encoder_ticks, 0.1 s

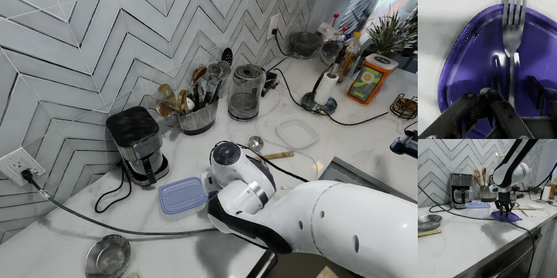R joints 6 0 -14 -136 -16 141 -107, 512 -110 16, 7 -21 -98, -94 -35 1, 38. Camera 245 192 782, 53 -39 -75, -60 -80 0
2112,2048,1885,501,1861,3656,834,38

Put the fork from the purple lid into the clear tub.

2112,2042,1882,493,1851,3668,834,38
